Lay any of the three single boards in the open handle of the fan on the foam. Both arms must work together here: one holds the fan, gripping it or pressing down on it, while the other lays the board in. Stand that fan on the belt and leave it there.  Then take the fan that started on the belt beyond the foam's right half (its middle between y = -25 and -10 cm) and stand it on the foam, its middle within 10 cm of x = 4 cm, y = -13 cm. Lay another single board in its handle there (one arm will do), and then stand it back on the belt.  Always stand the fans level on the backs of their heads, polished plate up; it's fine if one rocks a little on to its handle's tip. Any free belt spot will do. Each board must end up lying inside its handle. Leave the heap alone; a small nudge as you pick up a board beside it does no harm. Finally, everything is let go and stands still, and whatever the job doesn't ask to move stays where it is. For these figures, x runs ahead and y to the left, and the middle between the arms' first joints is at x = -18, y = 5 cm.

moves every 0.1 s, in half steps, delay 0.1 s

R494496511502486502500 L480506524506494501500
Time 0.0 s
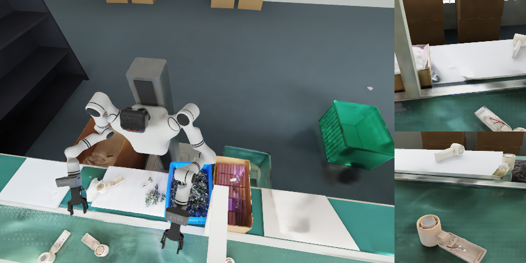C554 R338766305510559420401501488062e358726415 L470739262478559423404500528062e508719364

R490492524505472505500 L461512547514490502500
R478484538508458511500 L429518571521486503500e457498473
R478480548510446510500 L417522585525482504500e443492463
R473478555510442510500e389430479 L410518589525482502500
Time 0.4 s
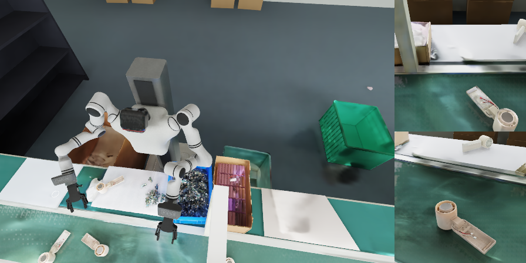C554 R336765313530564430409498459062e343719414 L459743275485570430401495516062e499719360

R477476557510442512500 L408520591527482501500
R482480560510442512500 L405522596527482503500e425470454
R484482562510442510500 L417524594527482501500
R485486564510442510500 L420528599529484501500
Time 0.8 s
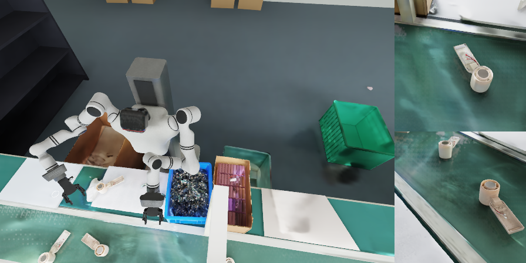C554 R333763327550572452435496424062e326704406 L442748294494582443400491498062e483715353

R487486563510442512500 L419532607529482503500
R491488566510444510500 L426536610529482503500
R492490568510444510500 L432538609529484503500
R494494558510456508500 L439540608529484503500
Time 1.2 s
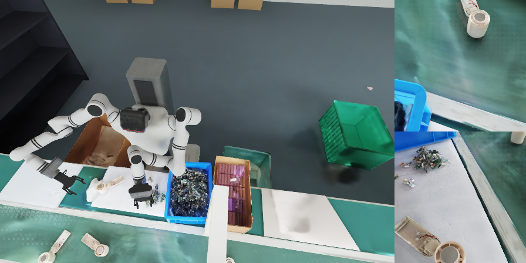C554 R331762342559579482472498404062e320693395 L427756317499592462403490479062e470710351

R497494541505468507500 L444542609529482501500
R498498525503484504500 L448544610529482501500
R500498510 L450544610527484503500
L454546611527482503500
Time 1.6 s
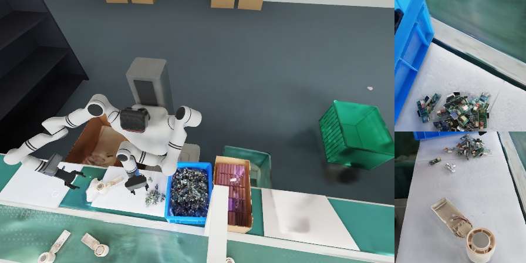C554 R330761347558581491486500401062e320689390 L418765337501598479407494465062e464704348

L456546611529482503500
L464536587523486504500
L471526566517490503500
L485514533508496501500e491484493
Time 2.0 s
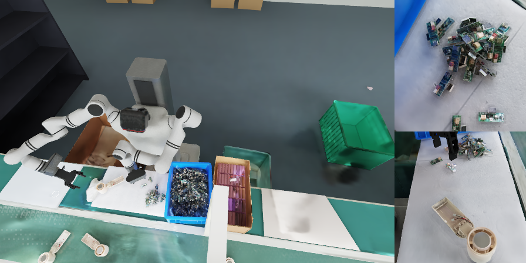C554 R330761347558581492486500401062e319689390 L410773357500600497412499452062e460700347

L495502509
hold
hold
hold
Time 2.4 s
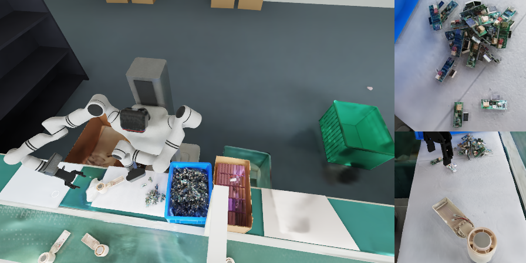C554 R330761348558581492486500401062e320691391 L409774360500600500413500451062e459699346

hold
R514522502 L509512482500502500491
R532542507 L519522466500506500491
R554568507 L522538464500502500494
R568582505 L519550468500502500500e525492481
R563568501 L509552484e514488485
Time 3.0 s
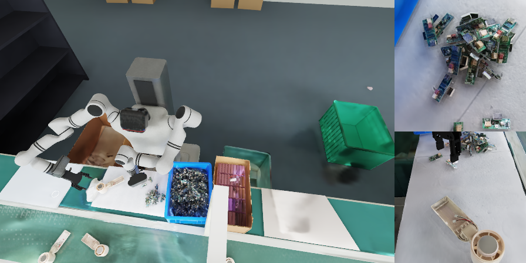C554 R339772348558581491486500401062e323698396 L413782354501600500410501456053e463700345

R553548499 L500544490
R542530495 L498534498
R540522497 L500526502
R532514497 L500518502e497488492
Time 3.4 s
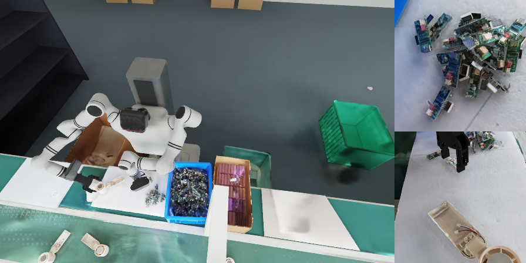C554 R348779347558581492486500401062e327705398 L413789352500600499411500455053e464699344

R526510498 L500512502e494480489
R514506498 L498504500500500500460
R506506499 L500504500500498500460
R502504500500500502460 L505502503502500500460
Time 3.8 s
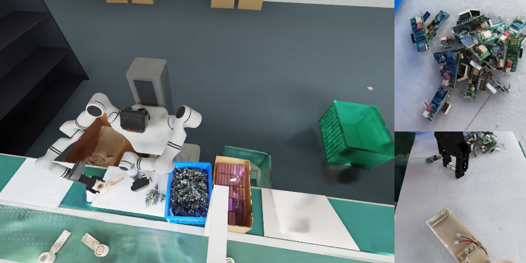C554 R351780347558581492486500401062e328707399 L412790352500600499411499455039e463697343

R502502500500500500460 L503502504502500500463e496480490
R502502500500500500460 L503502504500500500463e494480491
R502502500500500500460 L502502502500500498463
R502502500500500500460 L502502502
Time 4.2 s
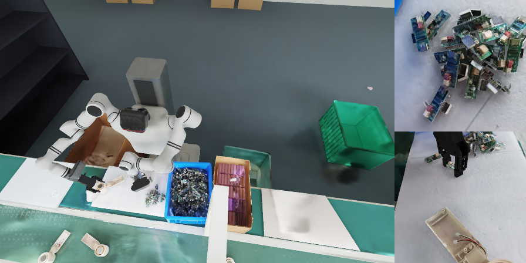C554 R351780347558581491486500401052e328707399 L412790352500600499411499455037e463695342

L503502504
L503502504
L502502502
L502502502
L503502504
L503502504
L502502502
L502502502
L502502502
L502502502
R519490507 L502502502
R537476514 L502502502
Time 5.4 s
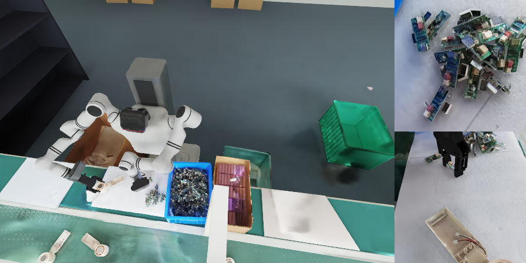C554 R352780347558581491485500401052e329707400 L412790352500600499411500455037e462694342

R572482520 L504478501
R601494521 L506454499
R605504518 L483432507e483448485
R591506513 L465424520500496500490e462440494
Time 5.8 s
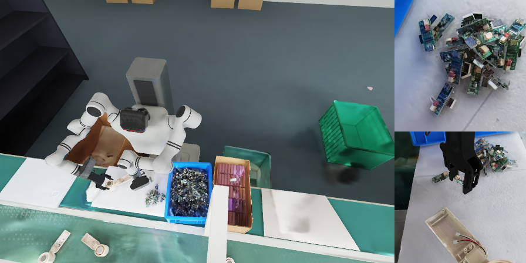C554 R371777351558581492486500401052e334713407 L412782354501600500411501454037e460691341

R553514501 L438452541
R523522494 L428490553498496500490
R503514493 L448514550
R502508498 L471524529
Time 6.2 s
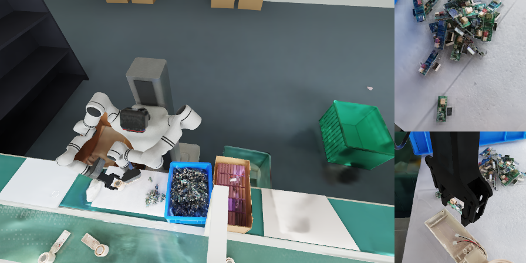C554 R378779350559580491486500401052e338717409 L400777362500600500413500451037e450685345

R496504501 L489516508e482490511
R496502501 L495504505e490484502
R498502500 L496496499
R496504501
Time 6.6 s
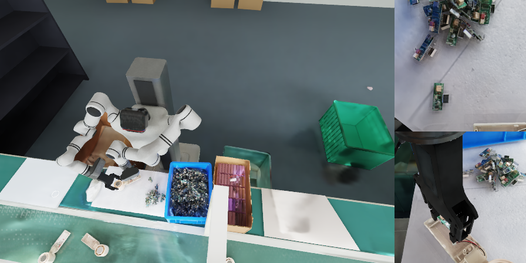C554 R378779350559580491486500401052e338717409 L399779363501600500412500452037e447684347

R496504501
R496502501
R496502501
R496504501
R496504501
R496502501
R496502501
R496504501
R496504501
R496502501 L500510502500498500490
R496502501 L501518504
R496504501 L501524506500498500490
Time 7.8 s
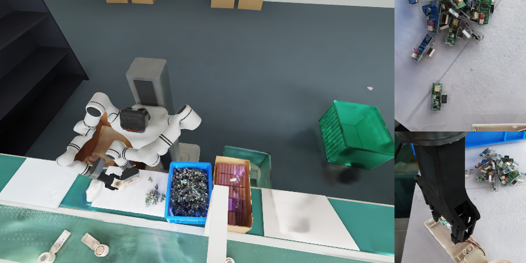C554 R378779350559580491486500401052e338717409 L399781363500600500413500451037e447685347

R496504501 L501524506
R496502501 L501520506e492488501
R496502501 L501514504e490480500
R496504501 L495502497498498502514
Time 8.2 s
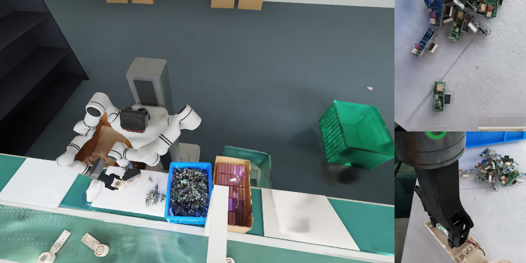C554 R378779350559580491486500401052e338717409 L399785364500600500413500451037e447685348

R496504501 L499500494498498500506
R496502501
R496502501 Le496490501
R496504501 Le496490499
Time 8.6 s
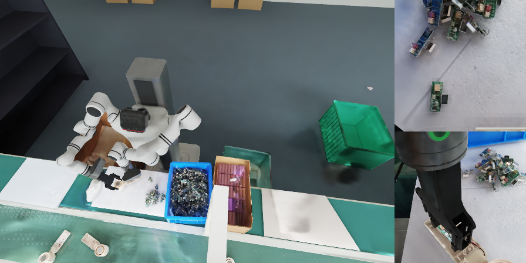C554 R378779350559580491486500401052e338717409 L399785364500600500413500450043e446683348

R496504501
R496502501
R496502501
R496504501
R496504501
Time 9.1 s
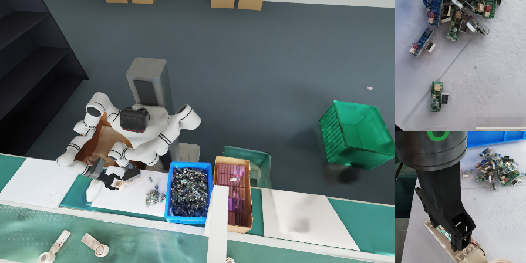C554 R378779350559580491486500401052e338717409 L399785364500600499413500450043e446683348

R496502501
R496502501
R496504501
R496504501
R496502501
R496502501 L508472497
R496504501 L515442495
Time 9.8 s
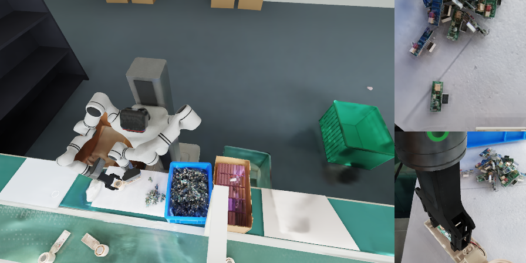C554 R378779350559580491486500401052e338717409 L400783364500600500413500450043e447681347

R496504501 L527454493500534502500
R496502501 L539482493502568502500
R496502501 L550496497502576502519
R496504501 L555496501502576502519
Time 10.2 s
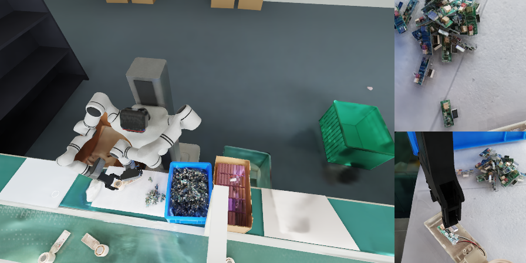C554 R378779350559580491486500401052e338717409 L407777364499600501401499489049e452677341

R496504501 L557496502502576502512
R496502501 L557496502502576502500
R500478488 L557496502502576502500
R503452473 L557496502502574502500
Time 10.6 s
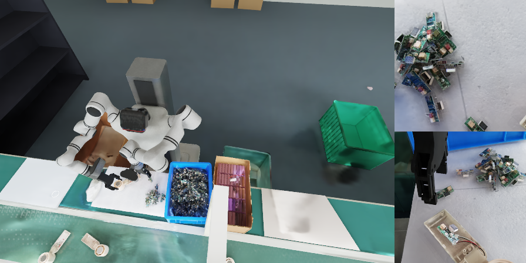C554 R378778350558581492485501401052e338717407 L420777365500600503412498547061e460674336

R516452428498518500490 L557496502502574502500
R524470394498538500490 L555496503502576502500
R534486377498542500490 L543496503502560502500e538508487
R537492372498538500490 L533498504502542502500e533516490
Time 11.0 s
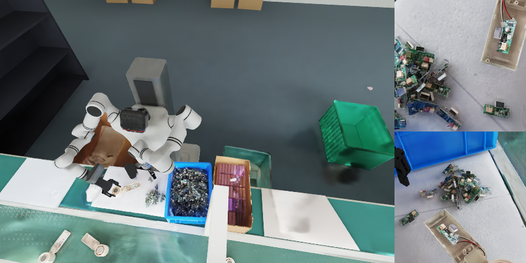C554 R381772334555581482467501406052e339717400 L430776366501600505445497583061e466672333

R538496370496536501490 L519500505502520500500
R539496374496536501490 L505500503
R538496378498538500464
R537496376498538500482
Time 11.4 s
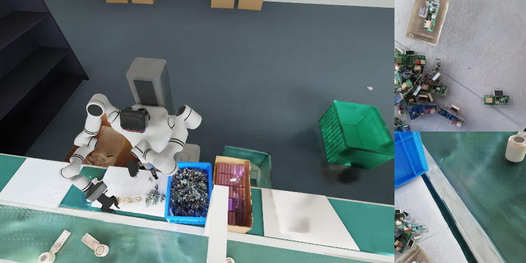C554 R389772305546581464437501422004e348718387 L433776367502600505456496590061e470674332

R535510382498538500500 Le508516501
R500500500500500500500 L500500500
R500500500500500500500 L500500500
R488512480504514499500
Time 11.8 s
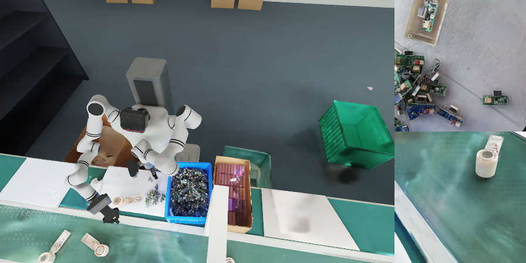C554 R391774295540582459427502431000e354718380 L433776367502600505456496590061e470676332

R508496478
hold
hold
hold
